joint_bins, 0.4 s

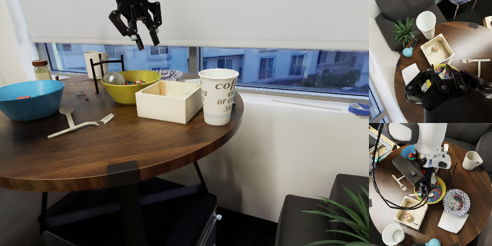R joints 30 2 -16 -117 -25 117 -55, 561 49 166, 9 -37 -93, -98 14 -15, 43. Camera 153 -481 245, 64 64 -42, 70 -72 -2

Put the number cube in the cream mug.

113 130 112 126 163 135 100 122
